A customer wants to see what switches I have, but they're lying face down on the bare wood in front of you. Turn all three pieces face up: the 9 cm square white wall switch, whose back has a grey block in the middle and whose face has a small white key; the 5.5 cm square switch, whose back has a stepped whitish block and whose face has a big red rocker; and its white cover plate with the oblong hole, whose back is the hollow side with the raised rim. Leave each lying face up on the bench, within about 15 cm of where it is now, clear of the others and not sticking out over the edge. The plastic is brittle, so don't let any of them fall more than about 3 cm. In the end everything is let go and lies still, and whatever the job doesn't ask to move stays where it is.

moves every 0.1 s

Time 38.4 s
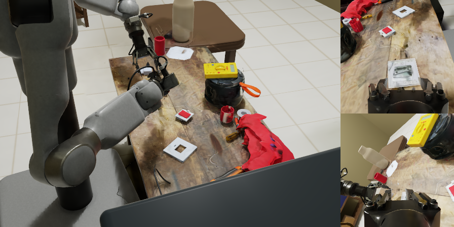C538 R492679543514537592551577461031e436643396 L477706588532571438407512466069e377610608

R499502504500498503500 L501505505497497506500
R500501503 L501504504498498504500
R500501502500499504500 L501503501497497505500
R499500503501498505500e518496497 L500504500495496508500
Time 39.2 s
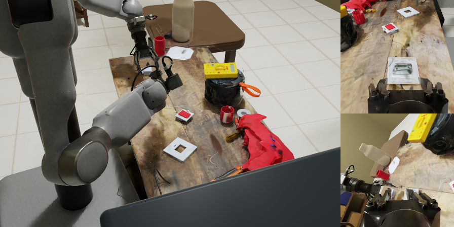C538 R492680545509537593547580463032e443642395 L477708589528571435408500460069e382612607

hold
L504504490
L508507480500501500500
L511512470499503500500
L512515469
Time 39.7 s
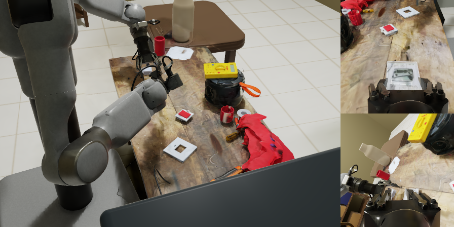C538 R492680545509537593547580464032e443642395 L480712582527571435408499462069e384615606

L510516476500502500500
L506516483
L504512490
L502508495
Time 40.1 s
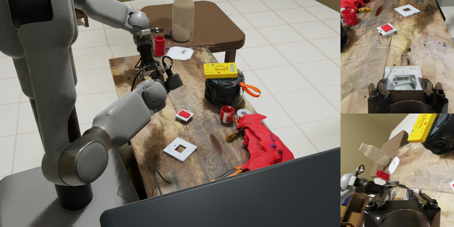C538 R492680545509537593547580464032e443642395 L483717576526571434407499463069e387618604

L501505499500500500460
L500503499500500500460
L498504500500500500460
L497504500500500501460
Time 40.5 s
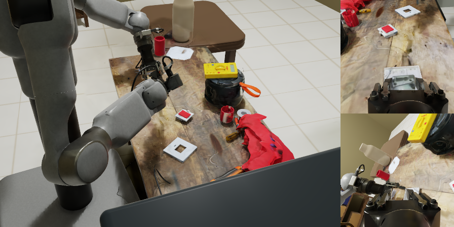C538 R492680545509537593547580464032e443642395 L484717575526570434407500463050e388619603

L497504500501500501460
L497504500501500501460
L497501500
L497499500
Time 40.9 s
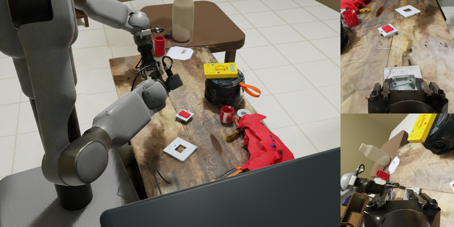C538 R492680545509537593547580464032e443642395 L483717575526571434407500463050e387618604

L497494500
L499489499
L501485498499499499490
L502484498498498499490
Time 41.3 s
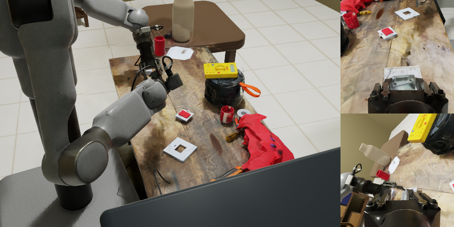C538 R492680545509537593547580464032e443642395 L483713575526571434407499462050e385617605

L502485498495492498490
L503485497493487497490
L499487497492485498490
L501486495491485498490
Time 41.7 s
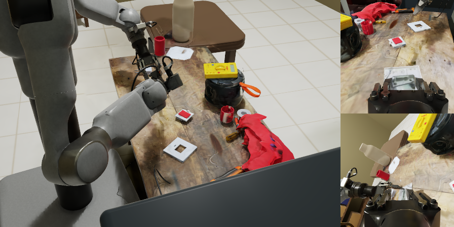C538 R492680545509537593547580464032e443642395 L484707574541562434416497445049e376615605

L501486495491485497490e472501495
L501487495491485497490e472501493
L501487494491484497490
L502487493491484497490
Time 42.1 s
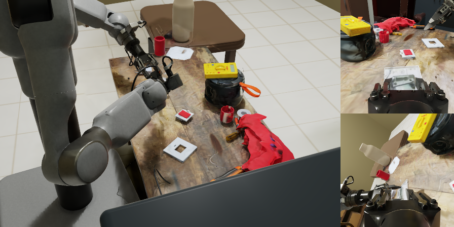C538 R492680545509537593547580464032e443642395 L486702573559552438431493428049e366614603

L501487492491485497490
L502487492491485497490
L502487491491485497490
L502487490491485497490
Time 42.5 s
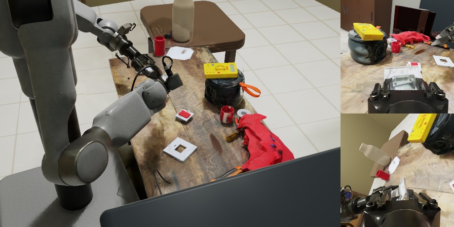C538 R492680545509537593547580464032e443642395 L487697570575542448450485415049e357613600

L503488490491485497490
L503488490491485497490
L504488488490485497490
L504488487490485497490
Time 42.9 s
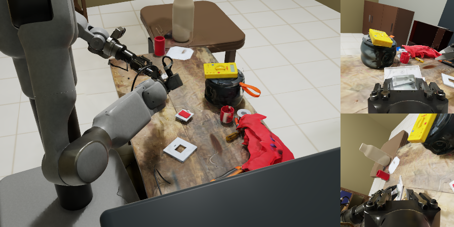C538 R492680545509537593547580464032e443642395 L489693568587533462469475408049e350614596

L504488487490485497490e483512480
L505488487490485497490e483515477
L504489490491486497490
L503491493493488497490
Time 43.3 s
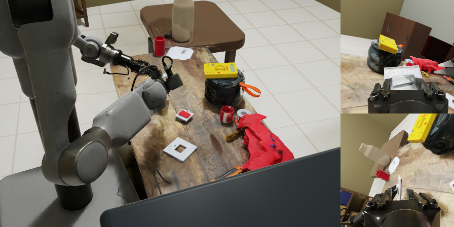C538 R492680545509537593547580464032e443642395 L490690564594526478488464407049e345619589

L502494496496494498490
L501496497
L502497501
L502498501
L502498501
L501498500
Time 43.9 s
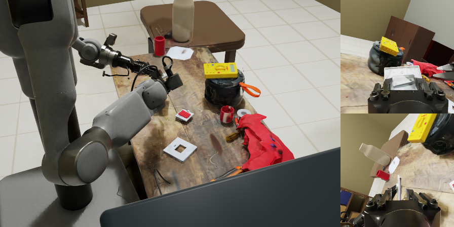C538 R492680545509537593547580464032e443642395 L490689563595525480490462408049e344620587

hold
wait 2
R501504509498499502500
R503508518497498503500
R503508525497497502500
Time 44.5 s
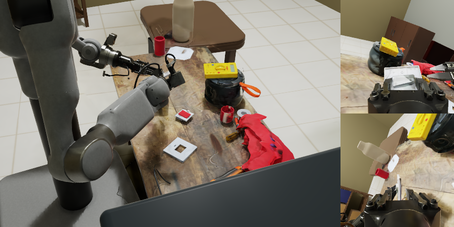C538 R492681548507539592546581463032e445643399 L491689563595524480490462408049e344620587

R503512525496497503500e529503520
R502509519498499502500e529498512
R503507511
R499505505499499500468
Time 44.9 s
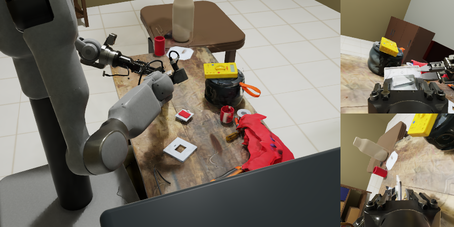C538 R493685556504542591545580461026e454644405 L491689563595524480490462408049e344620587

R500501502500500500468
R501500500500500500479
R498499501500500500492
R498499501500500500492
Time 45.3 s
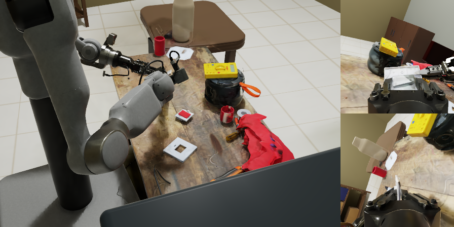C538 R493686556504542590545580461008e454644405 L491688563595524480490462408049e344620587

R499498501500500500492
R499498501 L500501501500500500514
R499499501 L500501501500500500513
R499499501 L500501501500500500511
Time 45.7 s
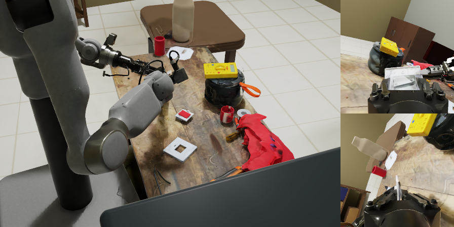C538 R493686556504543590545580460008e454644405 L491688563595524480490462408060e344620587

R500498501
hold
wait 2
L493490504
L486480508
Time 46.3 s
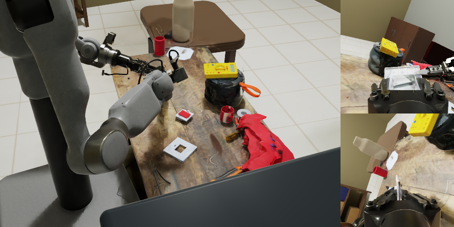C538 R492685557503542591545580461008e454644405 L489686564595524480490461408061e342617588

R501502499e514493495 L481473511
R502503498e517491493 L479471511
R501504498 L480475509
R500502499499494487492 L482478508
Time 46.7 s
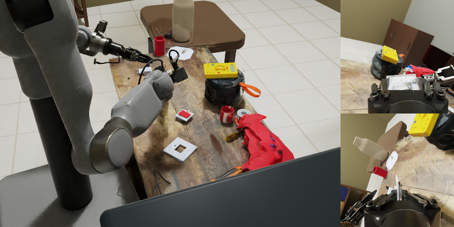C538 R493685557504542591549578461008e458642404 L481676569595524480490462408061e338603594

R500501499499489476492 L483481507e492470509
R500501499499489477492 L485484506e494473508
R500501500499492484492 L489488504
R500501499499491483492 L491490503
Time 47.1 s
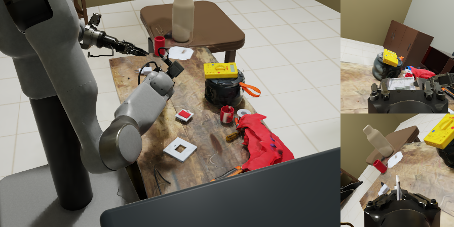C538 R493685557503543590575559469008e464639403 L476670571595524480491462408061e336593598

R500500499500490480492 L492491502
R501500498500492482492 L493493502
R500501499499494486492 L495494501
R499500499499494489492 L496494501
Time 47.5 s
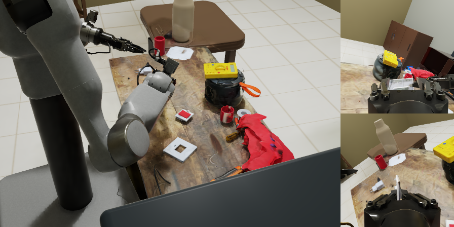C538 R493686557504543590590538478008e469636402 L473668572595524480490462408061e336588600

R499498499500495491492 L496495501
R500499498500491481492 L496495501e496495498
R499499499499485471492 L496495501e495496497
R498499499499486473492 L497495501
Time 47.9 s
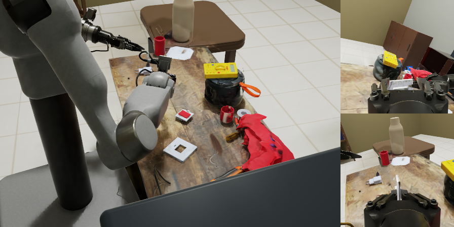C538 R493685557504543590599513490008e473633402 L472667573595524480490462408061e335585600

R500500498499484468492 L498497500
R498502497498480460492 L500498499
R499501497498479458492e518485499
R498500497498479458492e515487499 Le495504495
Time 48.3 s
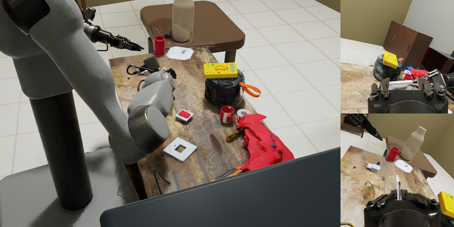C538 R493685557505543590585450519008e481628403 L471666573595524480490462408061e335585600

R497502496498479459492 Le494505494
R497501496498478459492
R497502496497478458492
R497503496497479458492
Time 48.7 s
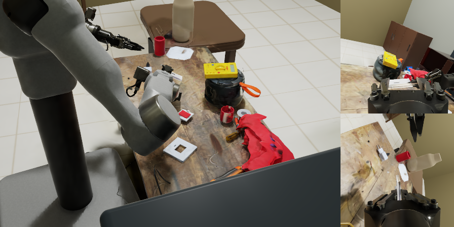C538 R493684558506542591529412539008e487623404 L471666573595524480490462408061e334586599

R496504495498487477492e508492499
R496505494498496496492e501497497
R498505493
R497503494
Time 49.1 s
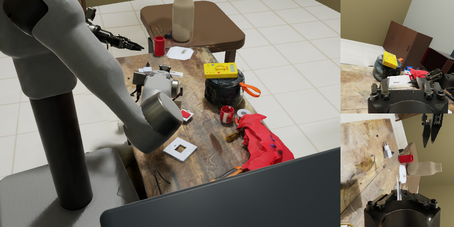C538 R493684558506542591515410541008e489622404 L471666573595524480490462408061e334586599

R497504495
R497504495
R498503496
R499502497
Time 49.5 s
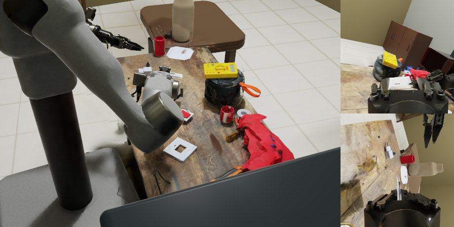C538 R493685557505543590515410542008e489621404 L471666573595524480490462408061e334586599

hold
hold
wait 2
R491509509499499499492
R483518518497499498492
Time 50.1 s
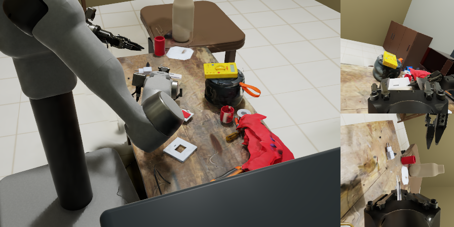C538 R491687559504544590514411543008e489622406 L471666573595524480490462408061e334586599

R482517516497500498492
R484519514497500498492
R483524517496500498492
R480526520496500498492
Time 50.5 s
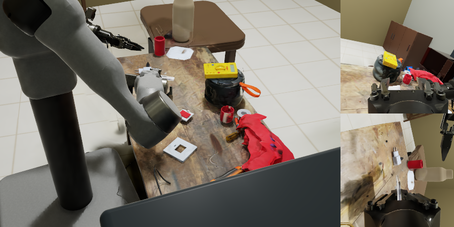C538 R483695566506548588511412547008e488628415 L471666573595524480490462408061e334586599

R487519513497500498492
R489521510496500498492
R488527513495500496492e489515520
R486524512496499497492e489514518
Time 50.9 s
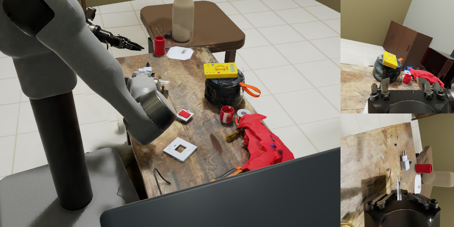C538 R478704572507552585507415551008e485633423 L471666573595524480490462408061e334586599

R494518505497500498492
R501515502497501497492
R498510501497500499514
R498503500499500500508
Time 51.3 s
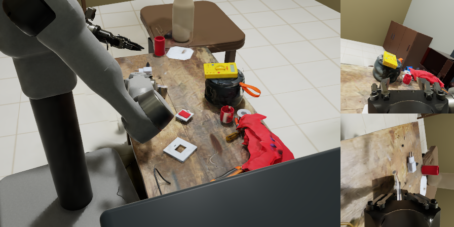C538 R477708573508555583506416554012e484635426 L471666573595524480490462408061e334586599

R500502497500500500513
R500505494500500500506
R499512490500500500505
R498516489
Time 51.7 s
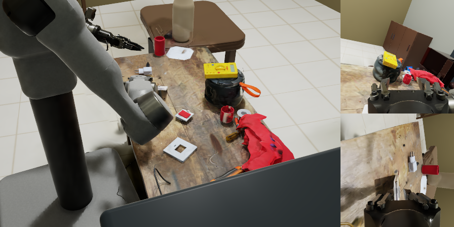C538 R477710571508554584506416554022e483635425 L471666573595524480490462408061e334586599

R498519490
R499517493
R499513495
R499510497
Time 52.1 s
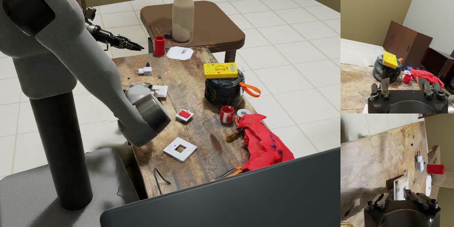C538 R477715568508554584506416554022e482636424 L471666573595524480490462408061e334586599

R498505496
R498503493
R498501489
R497500488
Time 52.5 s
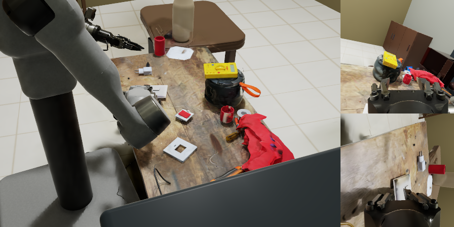C538 R477716565508554584506416554022e482635421 L471666573595524480490462408061e334586599

R497495487
R496490487
R497473486
R496458485
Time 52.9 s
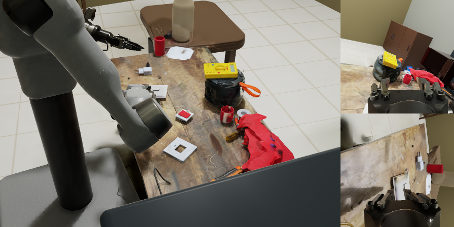C538 R476712560508555583506417555022e483633416 L471666573595524480490462408061e334586599

R497449487e504486473
R497449489e501487475
R497463492
R497476495
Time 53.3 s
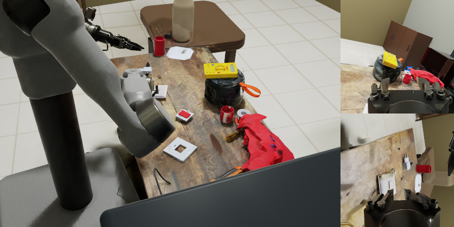C538 R475693554508555583506416554022e484627406 L471666573595524480490462408061e334586599

R500489498
R501495500
hold
hold
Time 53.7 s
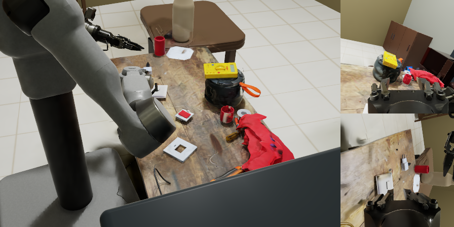C538 R474691554508554584505416554022e485626405 L471666573595524480490462408061e334586599

R502500500
R502500500
R502500500
hold
hold
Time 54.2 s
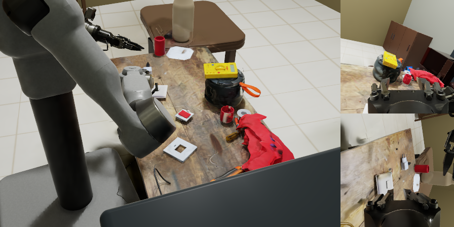C538 R475691554508554584506416554022e485626405 L471666573595524480490462408061e334586599

hold
hold
hold
hold
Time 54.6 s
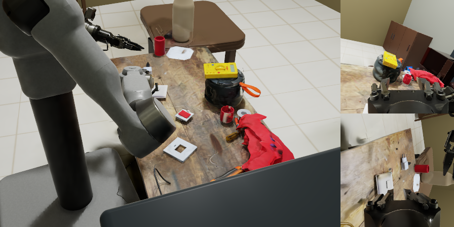C538 R475691554508554584506416554022e485626405 L471666573595524480490462408061e334586599

hold
hold
hold
hold
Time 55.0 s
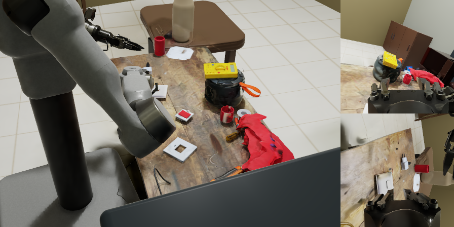C538 R475691554508554584506416554022e485626405 L471666573595524480490462408061e334586599

done
